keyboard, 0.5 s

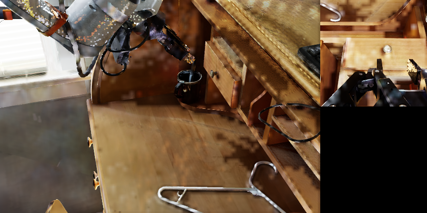R 68 461 822, 69 71 17, -24 0 97, 44. Camera 723, 0 60 80, 100 0 0

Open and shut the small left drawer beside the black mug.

> d36 f39 w8
